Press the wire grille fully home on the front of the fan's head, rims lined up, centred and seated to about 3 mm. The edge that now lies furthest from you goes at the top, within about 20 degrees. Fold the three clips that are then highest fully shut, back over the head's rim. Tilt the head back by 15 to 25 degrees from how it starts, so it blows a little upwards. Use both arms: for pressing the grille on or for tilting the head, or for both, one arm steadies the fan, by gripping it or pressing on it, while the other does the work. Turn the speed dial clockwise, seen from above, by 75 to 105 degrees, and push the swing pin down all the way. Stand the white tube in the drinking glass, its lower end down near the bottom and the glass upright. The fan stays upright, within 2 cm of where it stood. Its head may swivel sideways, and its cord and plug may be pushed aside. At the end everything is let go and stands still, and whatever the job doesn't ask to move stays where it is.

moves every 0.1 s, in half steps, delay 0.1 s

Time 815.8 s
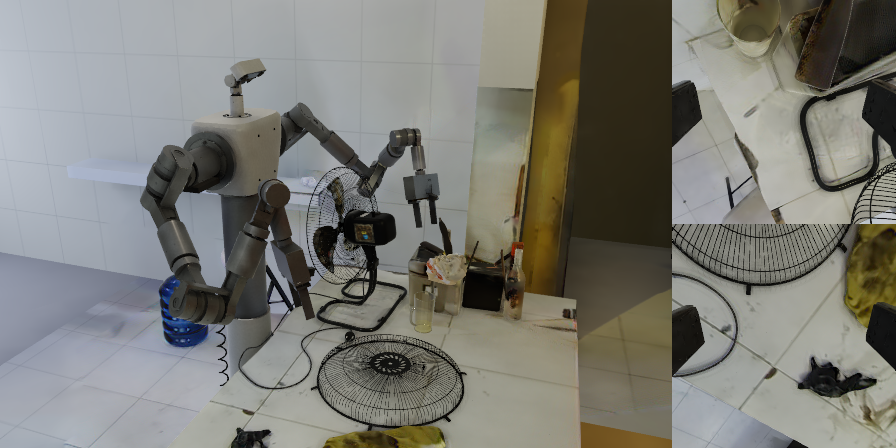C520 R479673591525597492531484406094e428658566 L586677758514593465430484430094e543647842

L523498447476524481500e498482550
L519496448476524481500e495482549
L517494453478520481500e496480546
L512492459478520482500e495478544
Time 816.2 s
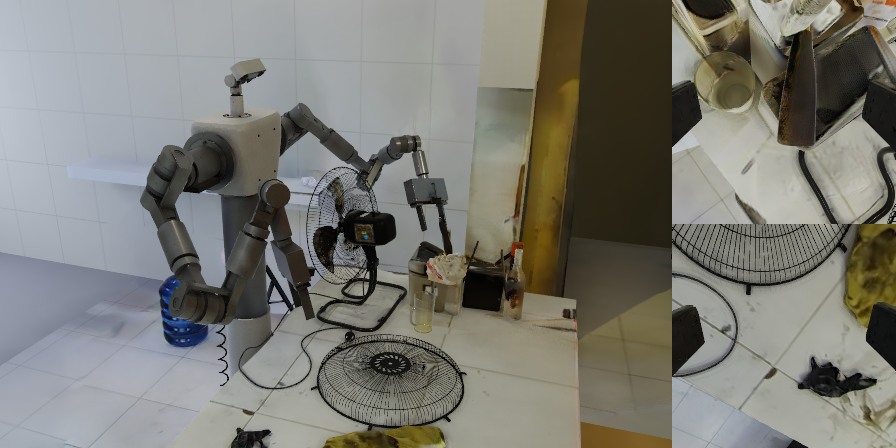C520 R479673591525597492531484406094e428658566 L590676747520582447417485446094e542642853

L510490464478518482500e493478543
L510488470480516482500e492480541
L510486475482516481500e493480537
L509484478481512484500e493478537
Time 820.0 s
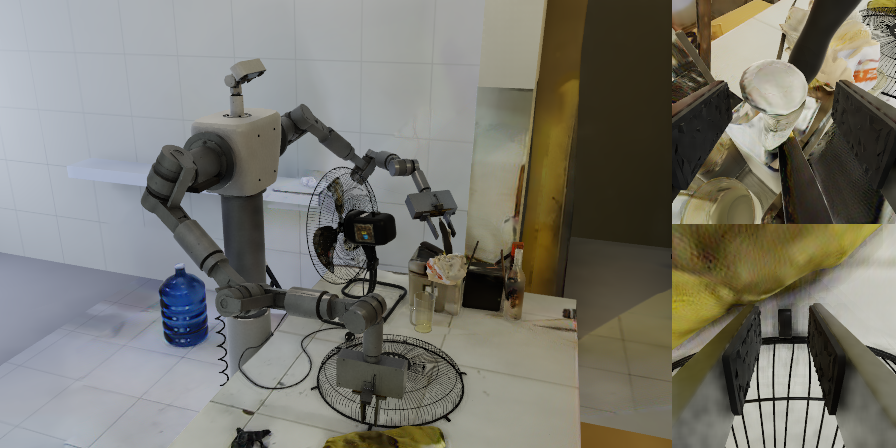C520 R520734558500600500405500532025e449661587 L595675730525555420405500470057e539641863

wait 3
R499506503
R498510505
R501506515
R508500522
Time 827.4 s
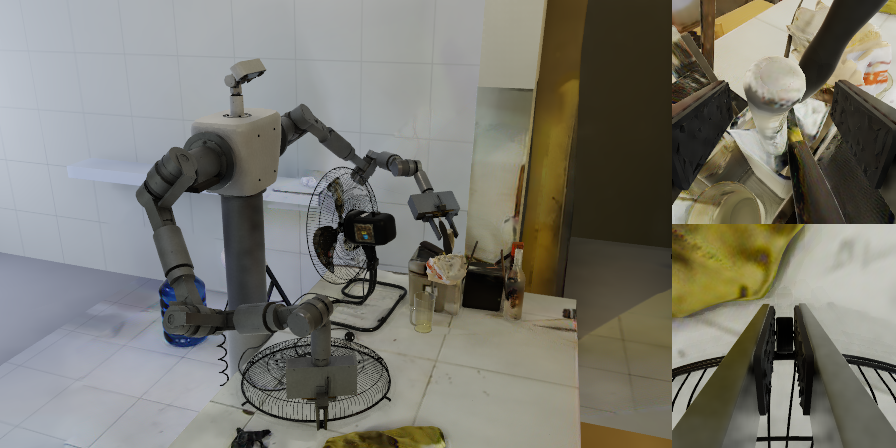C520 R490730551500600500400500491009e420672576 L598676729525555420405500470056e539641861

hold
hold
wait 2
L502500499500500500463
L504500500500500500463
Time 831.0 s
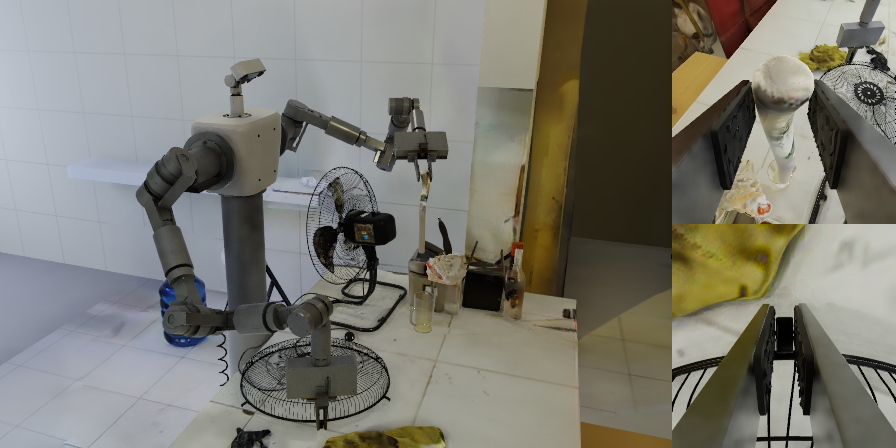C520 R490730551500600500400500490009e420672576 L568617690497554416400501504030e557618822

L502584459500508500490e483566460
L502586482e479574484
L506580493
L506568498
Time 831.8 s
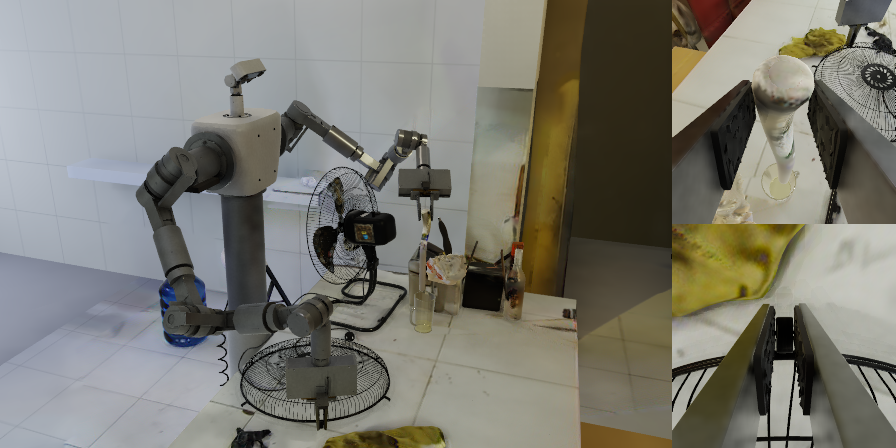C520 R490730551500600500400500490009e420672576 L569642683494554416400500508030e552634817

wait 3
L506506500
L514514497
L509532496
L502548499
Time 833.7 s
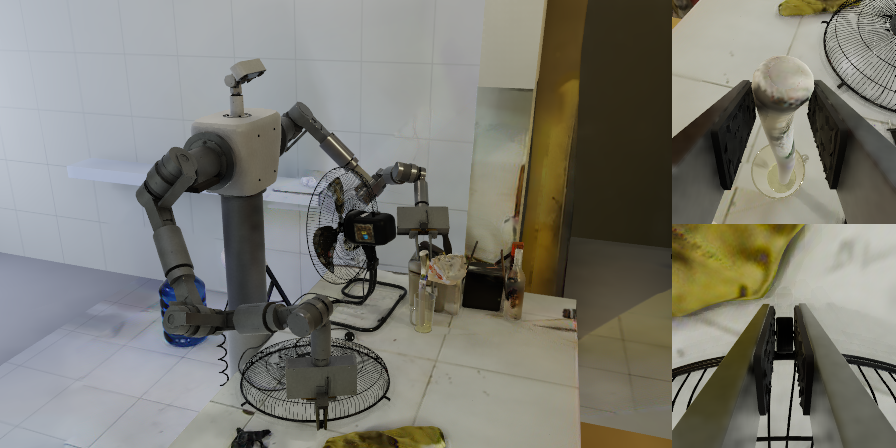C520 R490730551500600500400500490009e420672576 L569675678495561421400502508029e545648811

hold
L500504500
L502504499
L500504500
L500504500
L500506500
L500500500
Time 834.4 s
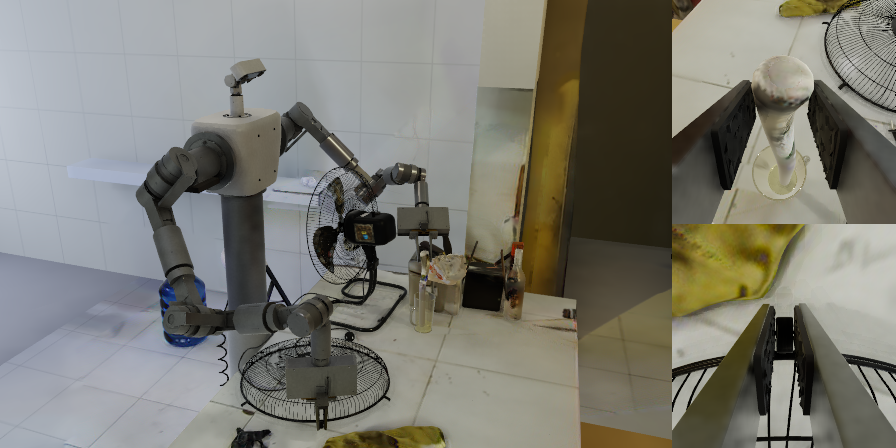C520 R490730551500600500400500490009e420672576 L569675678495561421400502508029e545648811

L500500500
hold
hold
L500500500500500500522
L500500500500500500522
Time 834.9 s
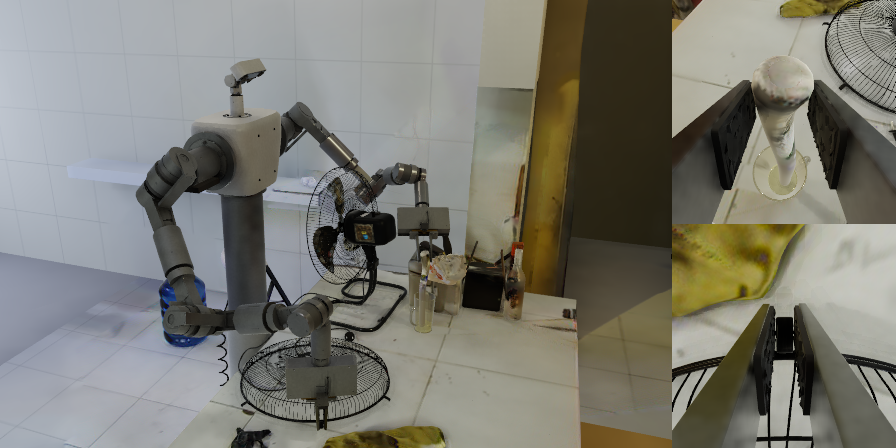C520 R490730551500600500400500490009e420672576 L569675678495561421400502508043e545649811

L500500500500500500508
hold
hold
hold
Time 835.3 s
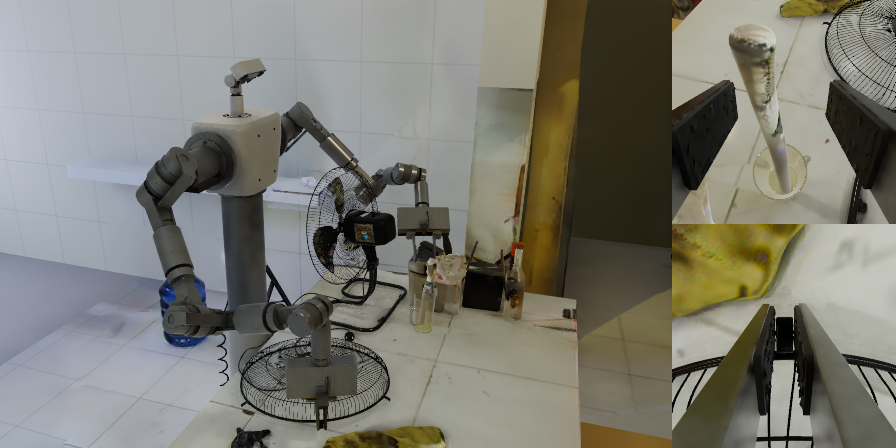C520 R490730551500600500400500490009e420672576 L569675678495561421400502508051e545649811

hold
hold
L503486507
L506470515
L508444527
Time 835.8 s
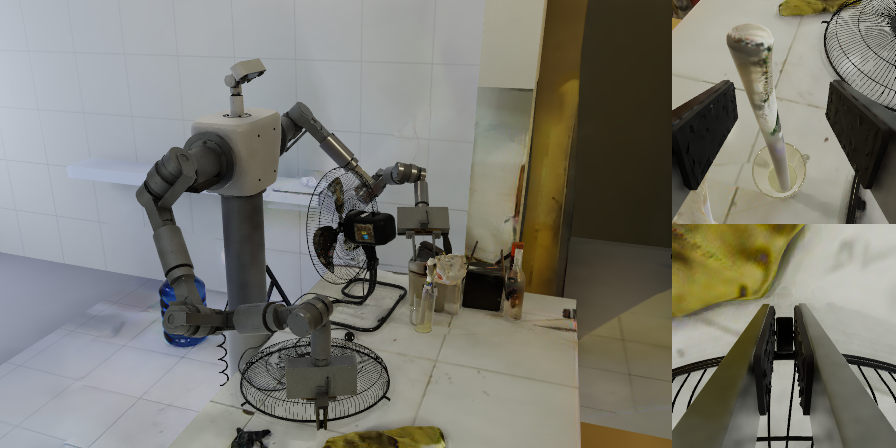C520 R490730551500600500400500490009e420672576 L569673679495561421400503508051e546647812

L510422537498502501500
L512398544491506504500
L513382551488508507500
L510408582493504505500
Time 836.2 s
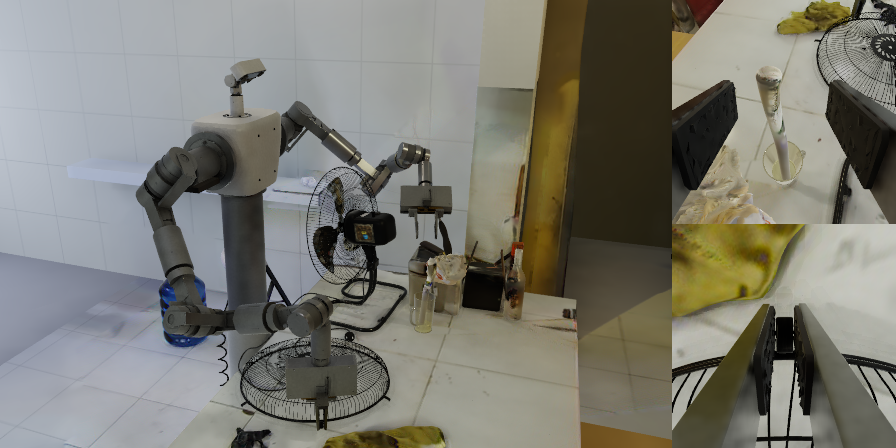C520 R490730551500600500400500490009e420672576 L572652689490556418401500512051e549640822

L507438610
L509470627502496499500
L507490632502494499500
L506508635503494501500
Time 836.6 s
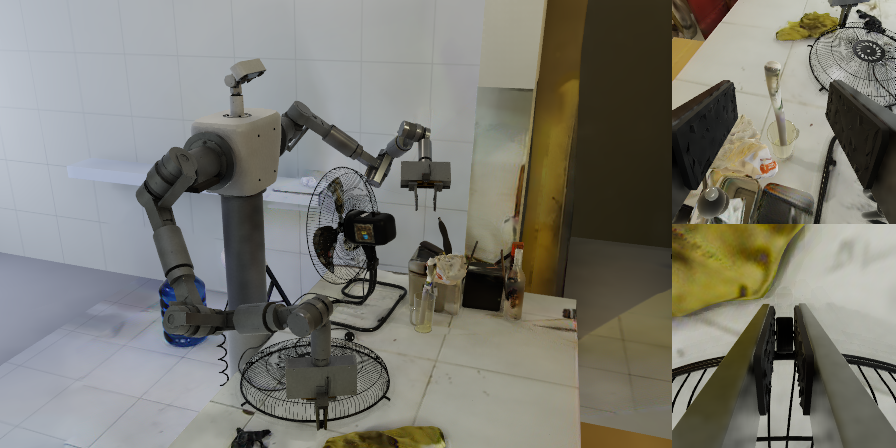C520 R490730551500600500400500490009e420672576 L573642715492556418401501510051e548635841

L506516635
L510534629498500501500
L511552624496502501500e442504612
L508558623497504503500e438502602
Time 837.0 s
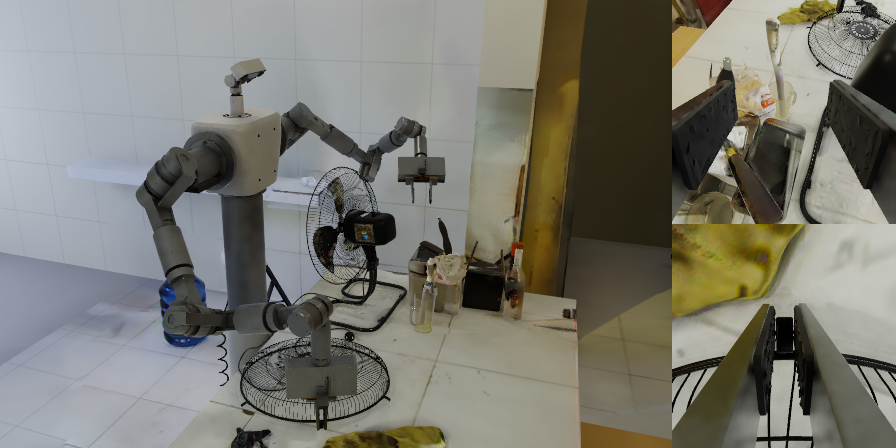C520 R490730551500600500400500490009e420672576 L574649742491555417401501511051e539636865

L511556624494504502500
L510558622494502502500
L508560623495502504500
L485564613493506505500
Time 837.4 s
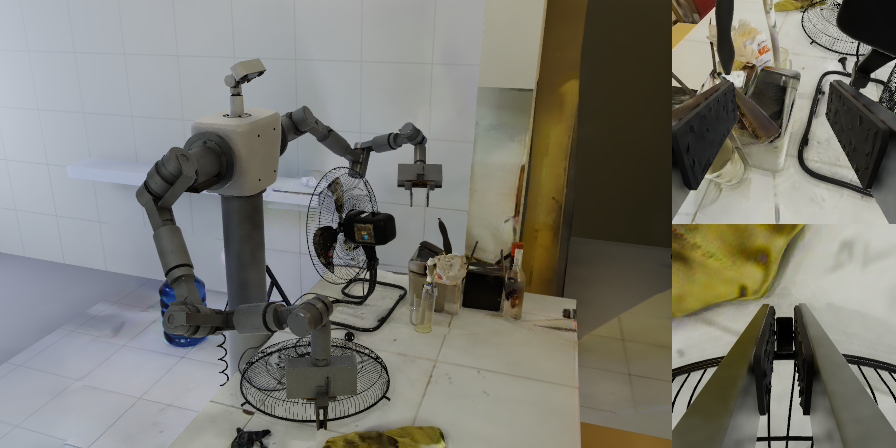C520 R490730551500600500400500490009e420672576 L577661769488551415401501514051e525638882

L463572606491506505500
L440578591491506505500
L425578579491508505500
L418580578489510506500
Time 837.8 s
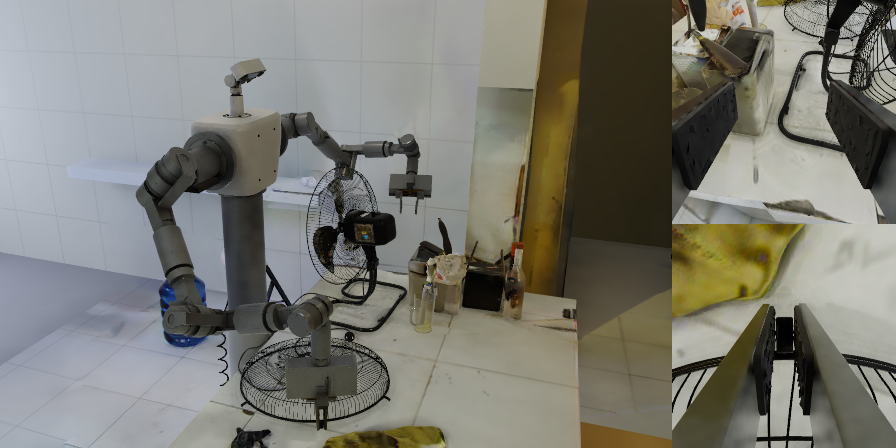C520 R490730551500600500400500490009e420672576 L565676789482545412402501520051e510644892

L418578578489508504500
L421578579491508504500
L420578577489508506500
L416578572489510506500
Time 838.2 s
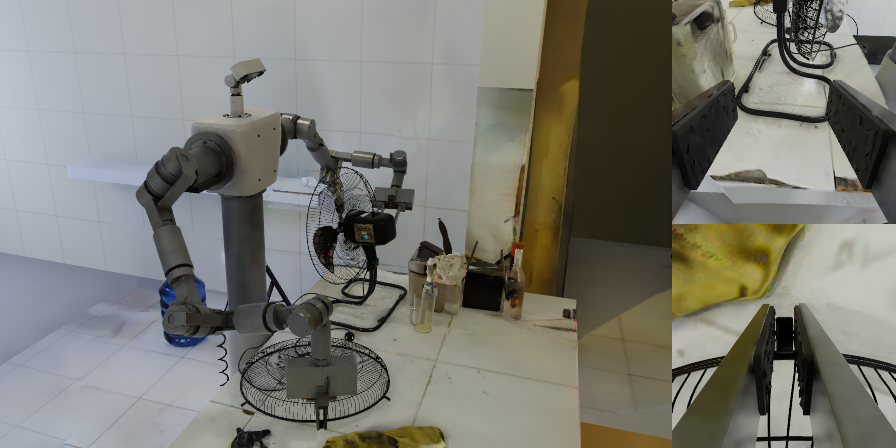C520 R490730551500600500400500490009e420672576 L548693807475537411404501527051e494651896

L414576567489510504500
L401564520489502504500
L389552473491498505500
L386544447491496505500
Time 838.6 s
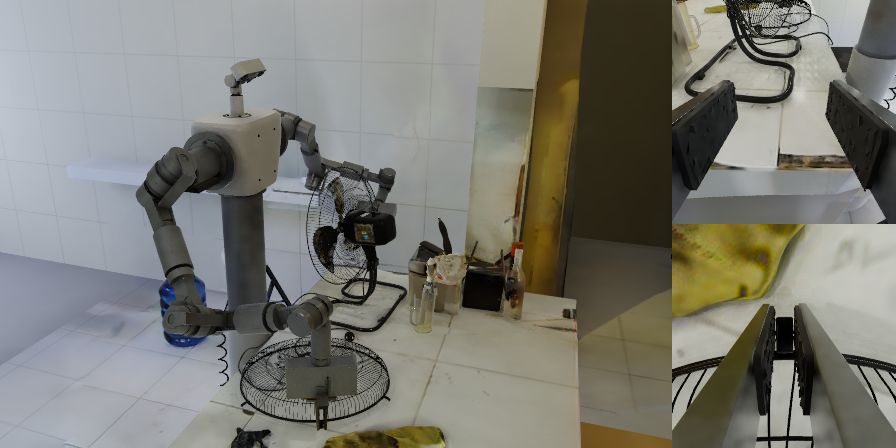C520 R490730551500600500400500490009e420672576 L527707811471529409405500531051e478659896

L389536433491494504500
L390536430491494504500
L390536430493496505500
L402528417495496504500
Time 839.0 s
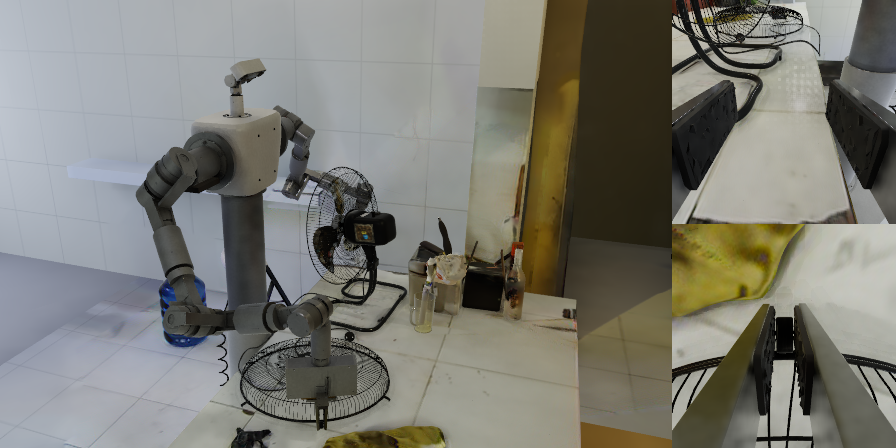C520 R490730551500600500400500490009e420672576 L504714797474522406404500527051e458667891

L412520403494496502500
L430510389
L446502379
L450500378
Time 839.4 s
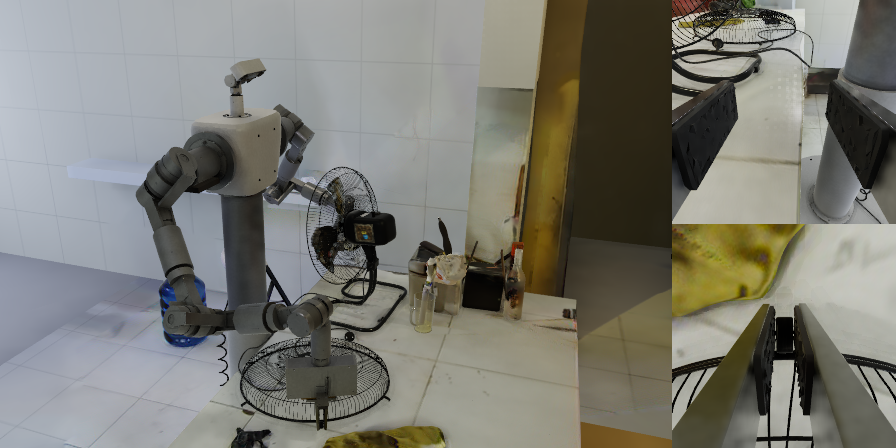C520 R490730551500600500400500490009e420672576 L488718773475520405403500526051e444674883

L451498375
L453500375
L453500376
L452498377
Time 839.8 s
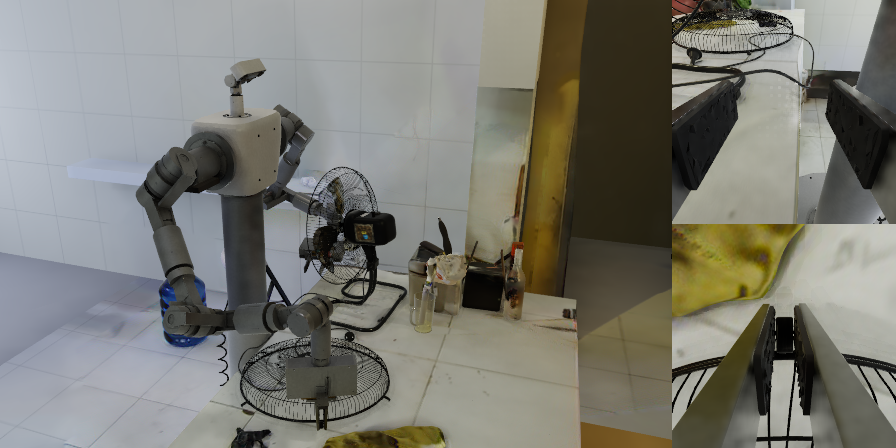C520 R490730551500600500400500490009e420672576 L477719746475520405403500526051e439683869

L451498375e485536427
L455502374e487534421
L455504376
L464522377
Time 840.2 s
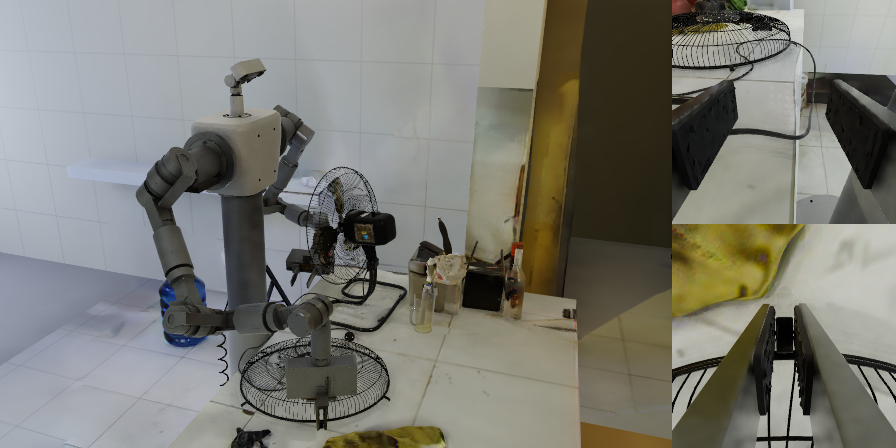C520 R490730551500600500400500490009e420672576 L466719719475520405403500526051e435690851

L475540377
L491536373502494499500
L502530369504486499500e493514398
L513524369504480500500e488504400
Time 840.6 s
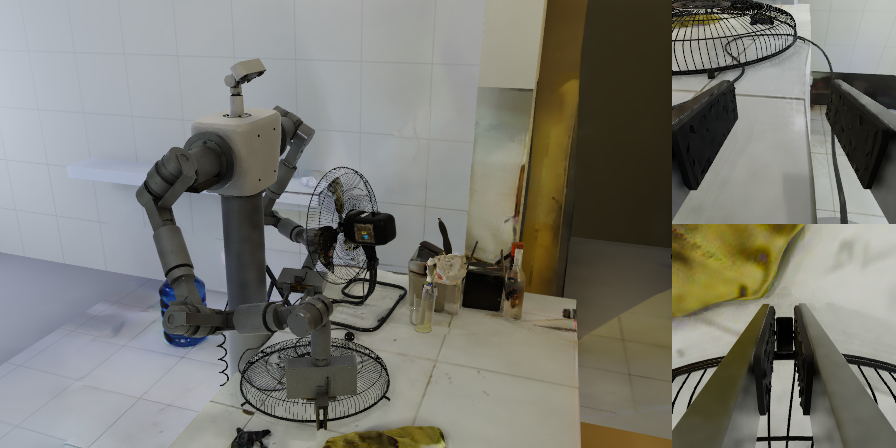C520 R490730551500600500400500490009e420672576 L463728692480522405402500521051e431694828

L519516369506476500500
L535510389508474499500
L545508410508472499500e480486418
L548506435506474500500e494490445
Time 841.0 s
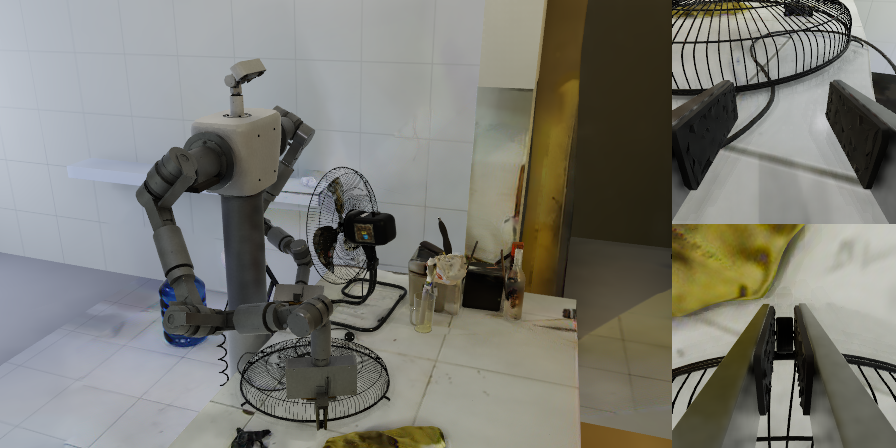C520 R490730551500600500400500490009e420672576 L470732668499528404400498500051e425692807

L546504457506480498500
L534502472504486499500
L519502482502492499500e506500487
L510500492e512506504
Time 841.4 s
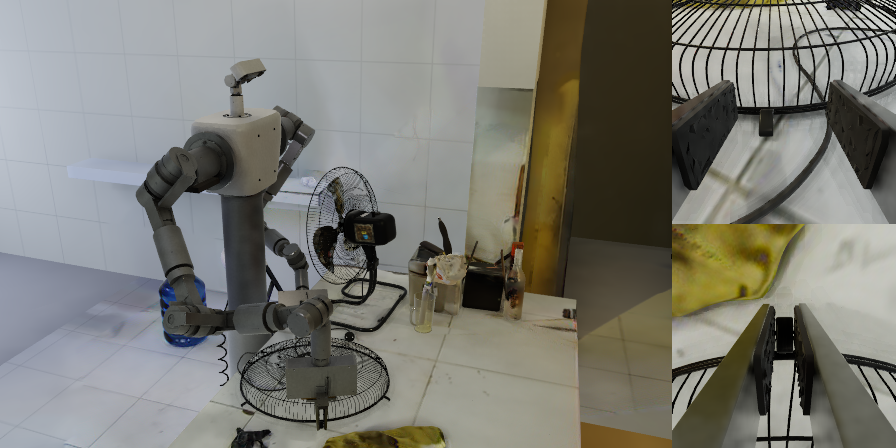C520 R490730551500600500400500490009e420672576 L477733661510531405401499489051e423690798

hold
hold
hold
L499500498500498500472
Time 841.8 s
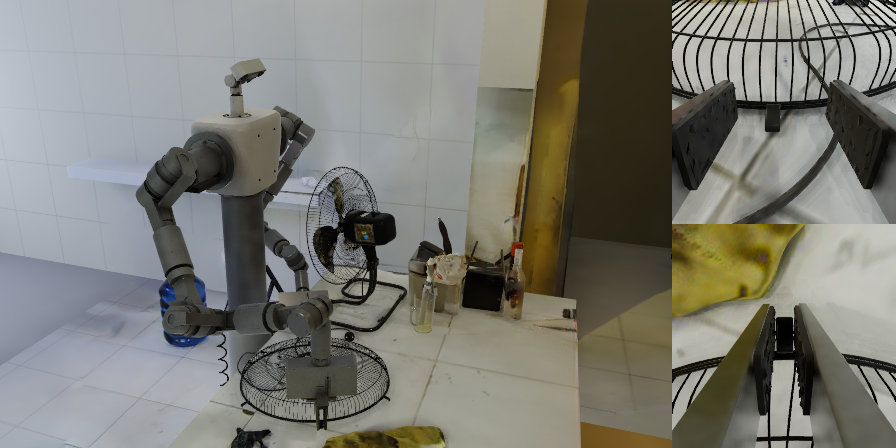C520 R490730551500600500400500490009e420672576 L478733661510531406401499489051e425691799

L501502497500500500472
L501502497500500500490e525512514
L503502497e525514516
L503504497
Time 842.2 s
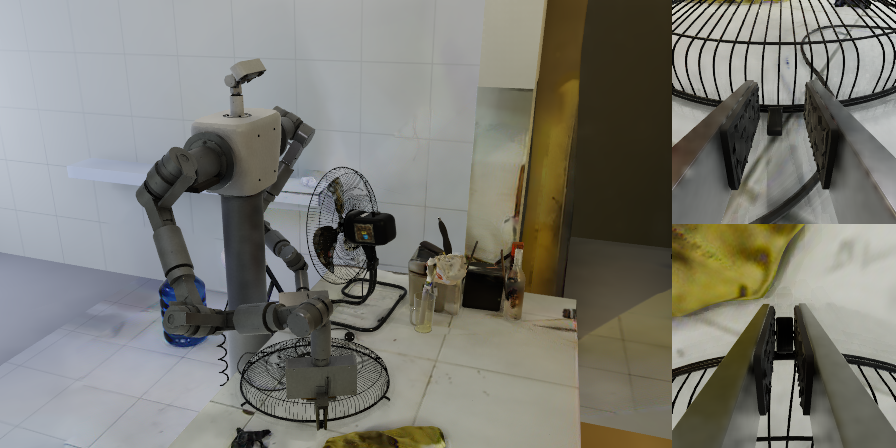C520 R490730551500600500400500490009e420672576 L478733660511531406401500489024e427692800

L503504497
L501504497
L501502497e523510510
L501502497e525510514
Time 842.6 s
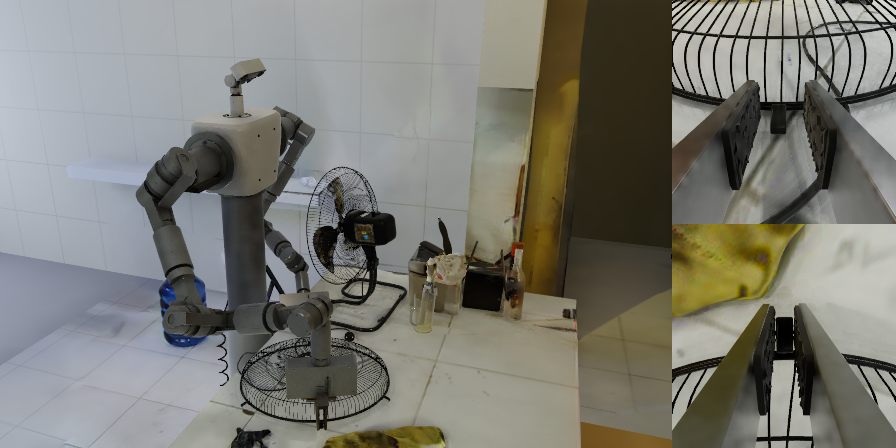C520 R490730551500600500400500490009e420672576 L479734659511531406401499488024e429693801

L503502497
L503502497
L501502497
L501502497
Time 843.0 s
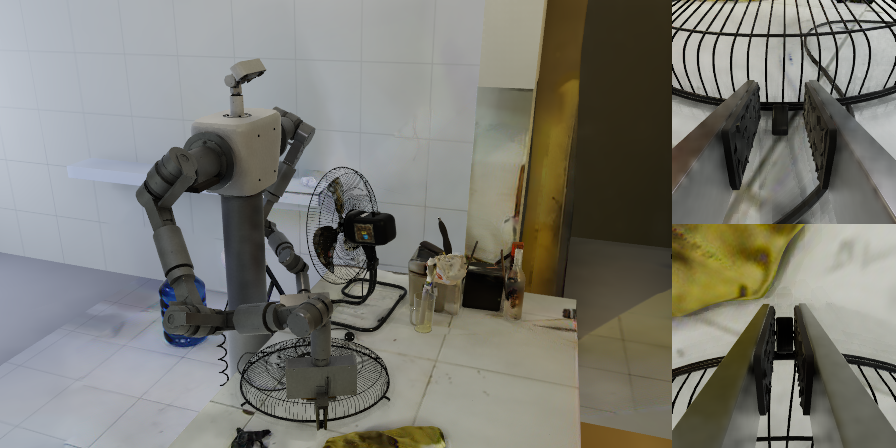C520 R490730551500600500400500490009e420672576 L479735659511531406401500489024e433694802

L503502497e522506507
L502504495e524508508
L501504497
L501502497
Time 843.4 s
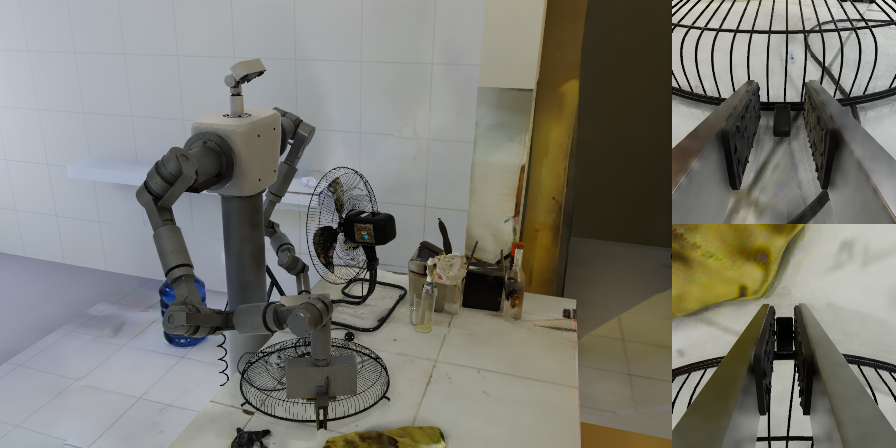C520 R490730551500600500400500490009e420672576 L479735658511531406401500489024e435695803

hold
L501502497
L503504497e516504503
L503502497e517504504
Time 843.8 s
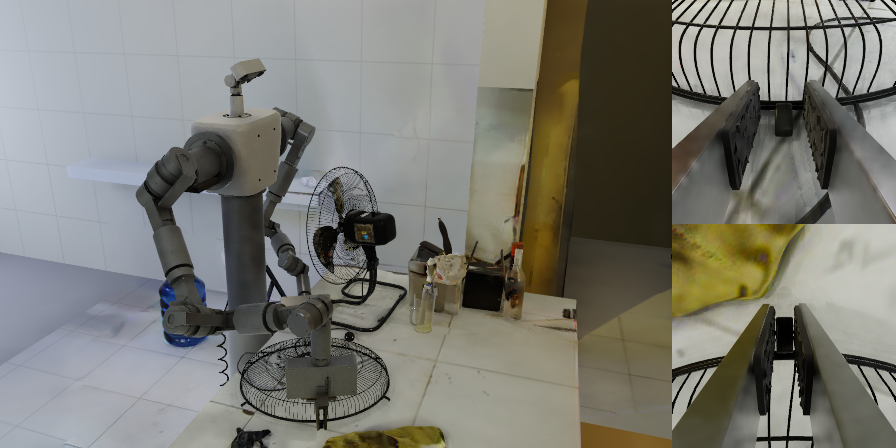C520 R490730551500600500400500490009e420672576 L480736657511531406401499488024e436695803

L501504497
L501504497
hold
hold
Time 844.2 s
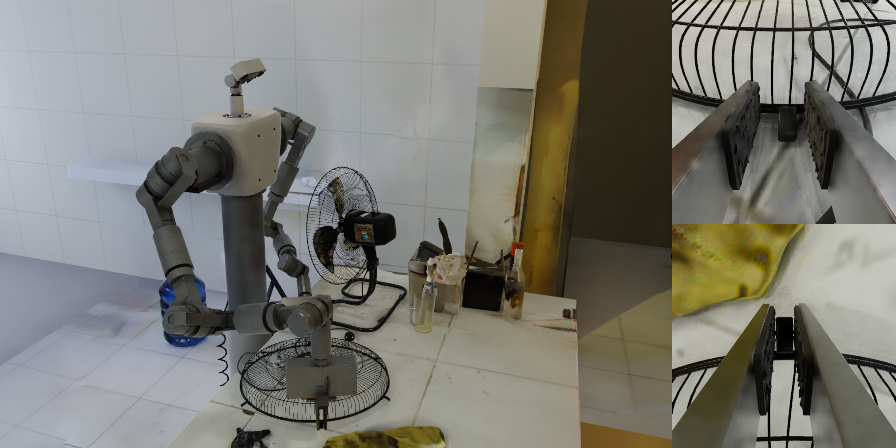C520 R490730551500600500400500490009e420672576 L480736657511531405401500488024e438696803

L500500500
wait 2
L500498500500500500477
L500498500500500500477
L500500500500500500491
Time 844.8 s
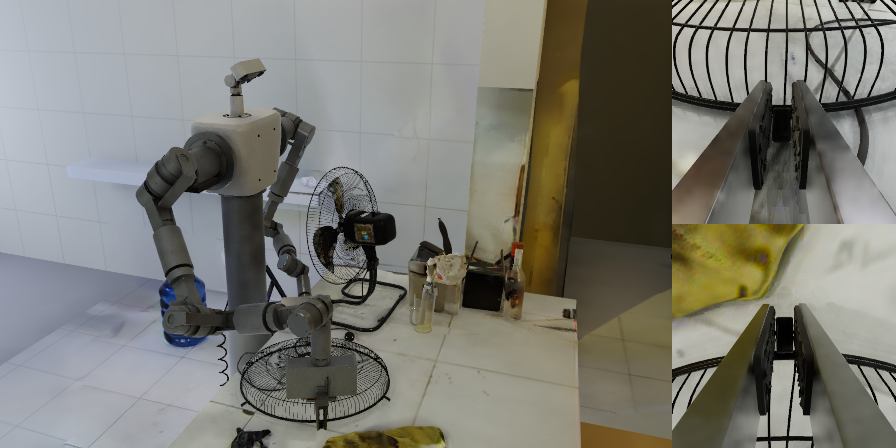C520 R490730551500600500400500491009e420672576 L480736657510531405401500489010e439696803

L500500500500500500491
L500498500500500500491
hold
R481496494504502499492 L494494496499504498491
R463492493510506498492 L487490494497506497491
R436488488518510496492 L478482493495510493491
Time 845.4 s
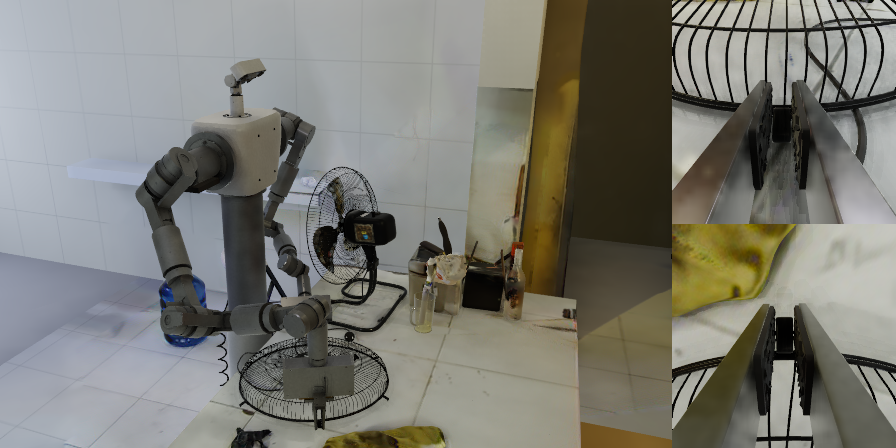C520 R486729550501600504400502493009e415672575 L478735656509531405400501491010e440696803

R419482484521512492492 L470474490496514491491
R410478483521514488492 L470470488496514489491
R411476484522512485492 L472470487494514485491
R411476486522512483492 L470468488494514485491
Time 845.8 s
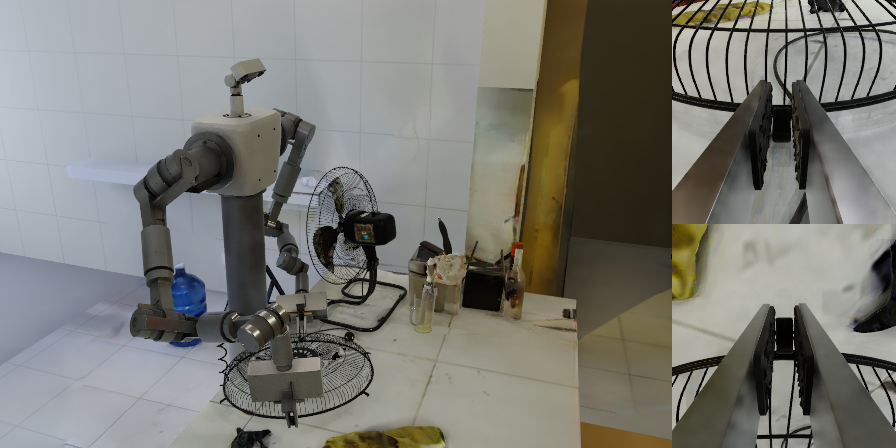C520 R468724547512597521401511503009e398673571 L472730654501527404401511502010e446697805

R413474490523512481492 L470464488494514483491
R412474493524510478492 L470462490494514479491
R413472496522508474492 L473460491493514477491
R415468502522508473492 L474456495493514477491
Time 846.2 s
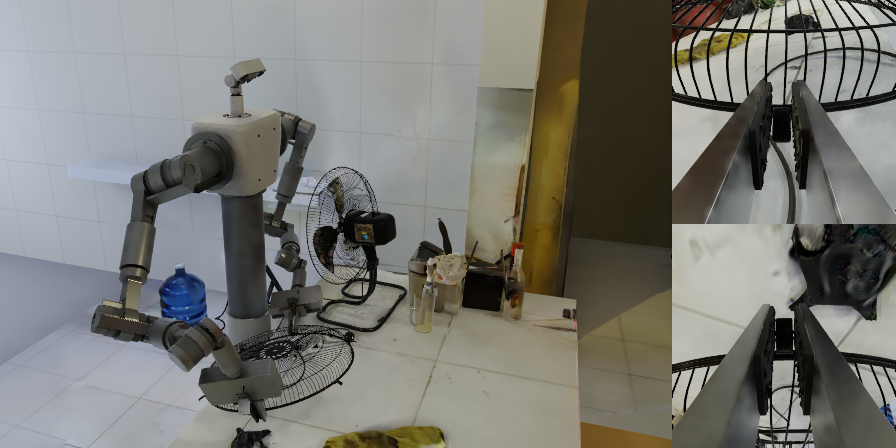C520 R450718546530588536405527513009e376672571 L465722651494523403404527512010e452698806

R417466506523506470492 L473454497493516475491
R423466512520504467492 L477454500491514471491
R430464513516504464492 L480454503491512469491e511502507
R441462514511500462492 L480456503490510467491
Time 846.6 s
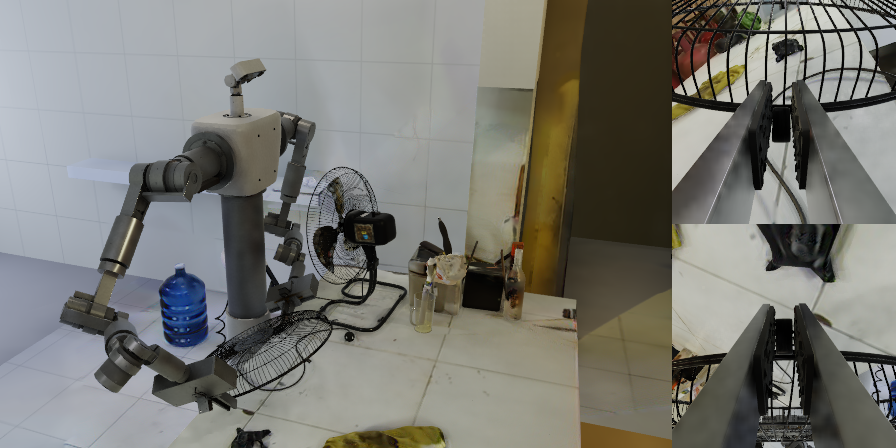C520 R434710548553571547415549520009e359672577 L460711651488519403415549520010e458698807

R447462513507498463492 L482458503488510468491
R454462513505498462492 L484460504487510466491
R457462512502498461492 L484462504487508464491e504500505
R459460511499496462492 L484464502485508465491e491500504
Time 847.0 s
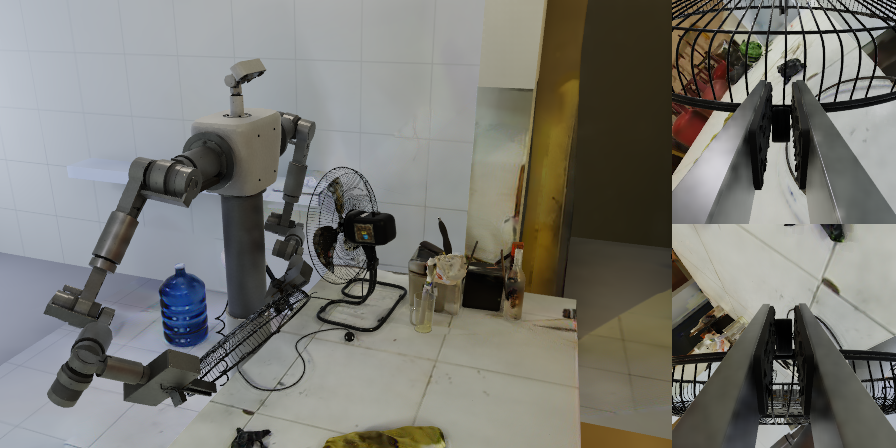C520 R423701551570551550434572520009e349673583 L456702652485513402433571520010e460699809

R462456512499494462492 L484466504485508467491
R462456512497494463492 L486466503484506468491
R464456512494494462492 L487466500483506466491
R464454512493490464492 L488468502482508468491
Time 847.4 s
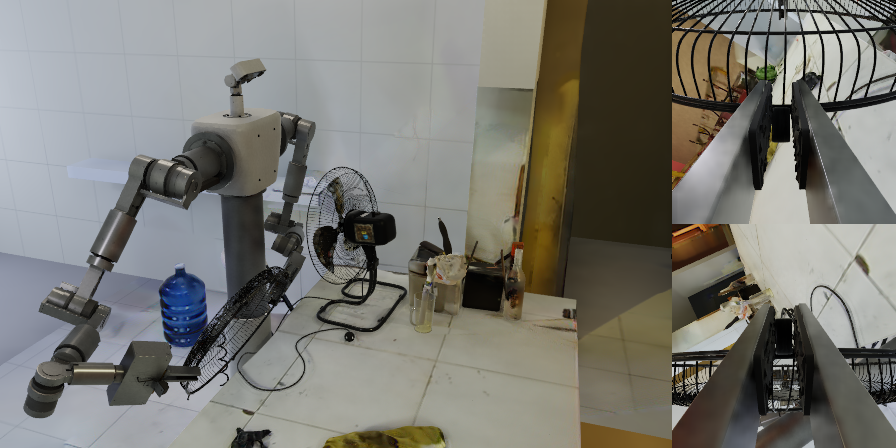C520 R415691554579530553457590512009e346673587 L453695652482505402457589513010e460699809

R464452513491488465492 L488468502480508469491
R469448514491484469492 L489472504481504473491
R474448516490478474492 L488476507481502477491
R495456544492476484492 L499484537486496486491
